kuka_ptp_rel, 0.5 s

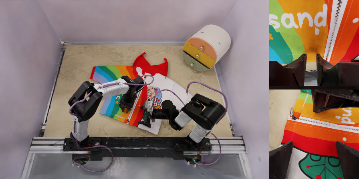R joints 44 98 10 67 -34 -14, 167 -22 37, 17 93 -32, 99 -17 2, 86. L joints -48 112 75 -56 0 -25, 198 67 36, -4 3 -100, -39 -92 -2, 21. Camera -148 16 971, 46 0 -89, 0 -100 0

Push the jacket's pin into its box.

R: PTP_REL {A1 -0.01, A2 0.17, A3 -0.06, A4 0.32, A5 -0.02, A6 0.02}
R: GRIP(86.1)
L: PTP_REL {A1 -0.19, A2 0.39, A3 -0.58, A4 0.96, A5 -0.22, A6 -0.09}
L: GRIP(21.6)
